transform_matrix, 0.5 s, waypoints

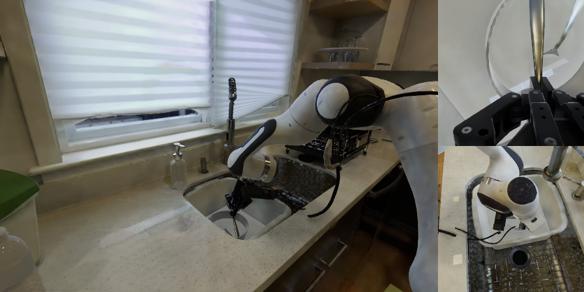R 649 -35 -117, 13 27 -95, 22 93 29, 8. Camera 37 447 473, 79 -51 -34, -54 -84 2
matrix: -0.968 0.215 0.129 0.649 0.243 0.931 0.271 -0.035 -0.062 0.294 -0.954 -0.117; gripper: 0.008

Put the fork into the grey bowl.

matrix: -0.968 0.185 0.168 0.657 0.228 0.929 0.293 -0.030 -0.102 0.322 -0.941 -0.131; gripper: 0.000
